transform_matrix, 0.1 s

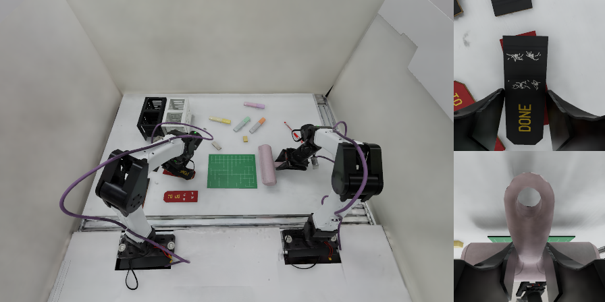R 299 -234 46, -1 34 -94, -100 2 2, 29. L 304 215 52, 23 52 -82, 88 -47 -5, 49. Camera -110 19 852, 52 -3 -85, -4 -100 0
right matrix: -0.027 -1.000 -0.007 0.299 -0.941 0.023 0.336 -0.234 -0.336 0.016 -0.942 0.046; gripper: 0.029
left matrix: 0.414 0.880 0.232 0.304 0.714 -0.472 0.517 0.215 0.565 -0.048 -0.824 0.052; gripper: 0.049

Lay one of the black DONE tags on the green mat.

right matrix: 0.004 -1.000 -0.007 0.306 -0.941 -0.006 0.337 -0.211 -0.338 0.006 -0.941 0.054; gripper: 0.000
left matrix: 0.576 0.722 0.384 0.309 0.583 -0.692 0.425 0.192 0.572 -0.021 -0.820 0.066; gripper: 0.038
